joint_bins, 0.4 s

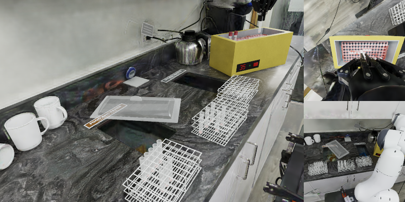R joints -16 21 -26 -89 9 109 -22, 527 -404 240, -1 -2 -100, 37 93 -2, 12. Camera 105 671 414, 66 -57 -49, -68 -73 -7

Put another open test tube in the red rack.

129 129 128 117 129 140 126 0
